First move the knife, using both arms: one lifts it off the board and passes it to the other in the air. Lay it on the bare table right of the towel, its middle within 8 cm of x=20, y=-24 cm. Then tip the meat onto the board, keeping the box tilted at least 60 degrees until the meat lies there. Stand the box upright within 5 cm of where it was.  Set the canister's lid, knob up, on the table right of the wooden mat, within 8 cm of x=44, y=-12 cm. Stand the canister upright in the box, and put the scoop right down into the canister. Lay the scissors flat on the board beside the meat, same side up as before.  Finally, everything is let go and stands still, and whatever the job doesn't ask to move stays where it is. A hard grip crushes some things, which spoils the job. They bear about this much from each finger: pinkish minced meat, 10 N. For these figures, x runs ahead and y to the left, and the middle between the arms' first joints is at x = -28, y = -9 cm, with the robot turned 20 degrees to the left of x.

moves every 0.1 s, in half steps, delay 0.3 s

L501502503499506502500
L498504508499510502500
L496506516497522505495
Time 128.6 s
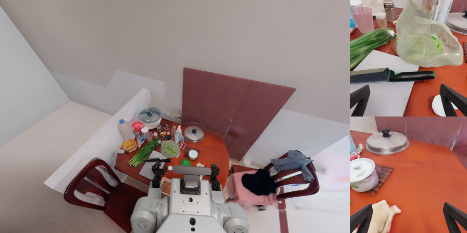C546 R581808384504536593600501496089e567799225 L464811388507538592600497493089e459798229

L493510523496530509495
L485510530496536513494
L484510532496538513500
L488512530494540513495
L485512530494538513500
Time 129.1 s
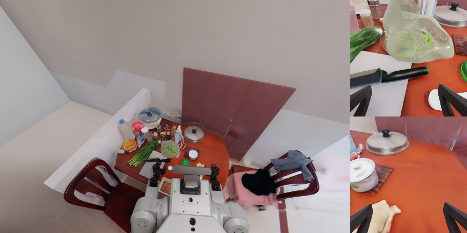C546 R581808384504536593600501496089e567799225 L465813390524542587597500474083e446798234

L484508532496538513496
L486508533496538512500
L486508533496538512495
L488508532496538512500
L486506533496538512495
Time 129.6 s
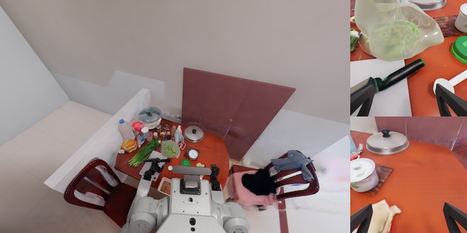C546 R581808384504536593600501496089e567799225 L464817394546550574584504446077e423796247

L485506535496538512500
L482506536496538512500
L481504538498538513500
L480502539498538513494
L482502540498538513494
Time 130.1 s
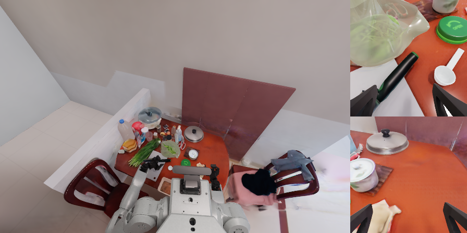C546 R581808384504536593600501496089e567799225 L464822399565558548557504418070e403790267

L482500540499536511494
L481498542499536511500
L483500539497534510500
L483498539497532510500
L485494535501524507500
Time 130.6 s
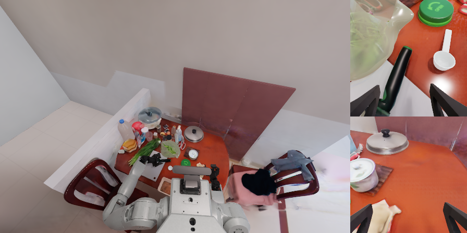C546 R581808384504536593600501496089e567799225 L464825403573565524529503404063e395784285

L487492531502518505495
L490498524499520506495
L492504521497522505500
L491496522500514504500
L490490524503510504500
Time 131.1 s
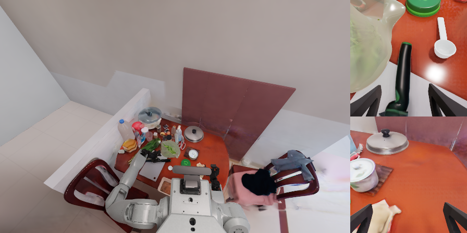C546 R581808384504536593600501496089e567799225 L462827407572570502503500400057e395780301

L496496516501512503500
L501496512502508501500
L499496511
L496496507
L497496505
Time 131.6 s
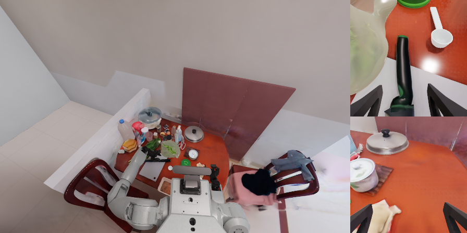C546 R581808384504536593600501496089e567799225 L460828410570572495493499400057e396779308

L497496505
L497496505
L498498504
L501498503
hold
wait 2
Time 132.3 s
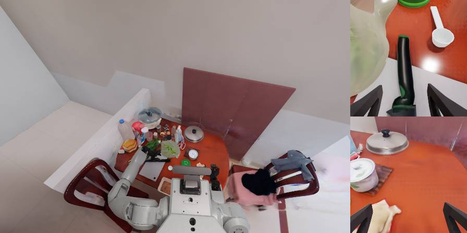C546 R581808384504536593600501496089e567799225 L460828410569572495493500400057e396779309

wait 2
L504510502500500500495
L508522502500500500495
L514540503500500500495
L522556500
L525556499
L525550499
L514532503
L509520504
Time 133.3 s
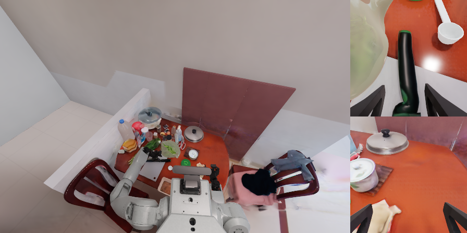C546 R581808384504536593600501496089e567799225 L463836411569572494492500400050e400781310

L504508502500498500460
L501504503500498500460
L500502500500498500463
L500502500498500499463
L501502498498500499464
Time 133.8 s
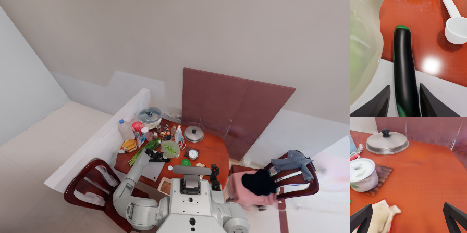C546 R581808384504536593600501496089e567799225 L466842411569572494492500400037e403784310

L500486500
L500468500
L499432497
L500400500
L489406504
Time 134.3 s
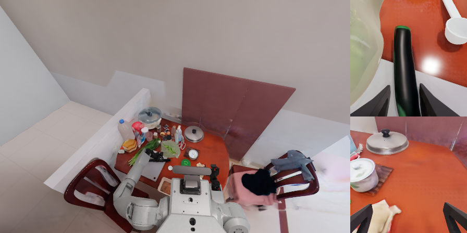C546 R581808384504536593600501496089e567799225 L466841411570572494492499400037e403784310

L489428504
L496464500
L498486499
L500496500
hold
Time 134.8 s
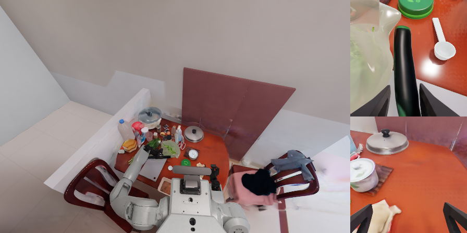C546 R581808384504536593600501496089e567799225 L466823412570571495493500400037e399780310

L500496500
hold
hold
hold
hold
hold
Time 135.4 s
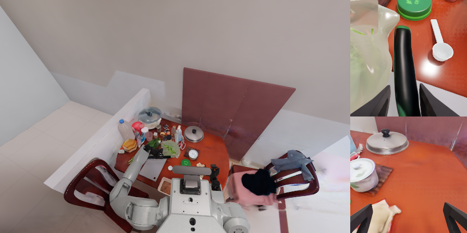C546 R581808384504536593600501496089e569799226 L467823411570571494492499400037e398780310

hold
R492496503498494499500 L504496497
R482492505498490499500 L507494495502502501490
R462484508497476496494 L518488487502506501490
R447474512496466496494 L526486479500510500490
R442470514495460493493 L533480474500512500490
R444468514495462493500 L538478472500514500490
R438472512495460493495 L543474472500516500490e494488513
R437474509495460493500 L543476477502514501490e492486516
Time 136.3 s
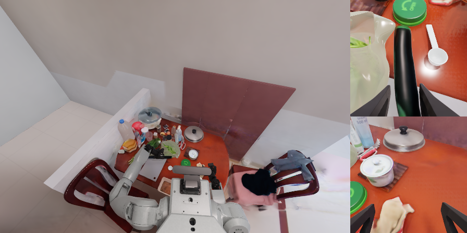C546 R571806385485541590599499517082e578799229 L471819408570571491487500401037e398779311

R441476506495460493495 L541474480502514501490
R441478506495460493500 L539474479502514501490
R437480505495458493495 L544476479502514501490
R440484504495460493500 L546480478502514501490
R443488503495460493494 L551484478500514500490e504490524
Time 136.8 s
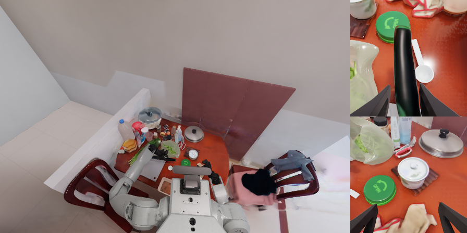C546 R556802386460547579588497547076e596800239 L480815401568571482475499403037e397778313

R442490500495460493500e574484584 L556484477501516498490e505488527
R443492498495462493495 L547480481501514498490
R455492500495468493500 L538478492503510499490
R470494503498478495500 L532486494503508499490
R472496502497482496500 L529494492503508499490e501488521
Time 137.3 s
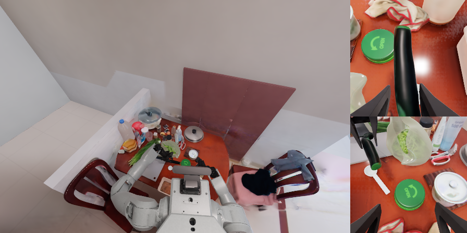C546 R538799384436553556565498576067e613799256 L492811394565571473463498407037e399777318

R474500498497482496500 L528498489500508500490e497486519
R477502497497484496500 L518494495
R487496503499488497500 L508488506503502499490
R488498501499490497500e519488529 L508494502
R490500502499492497500 L510500498e494486513
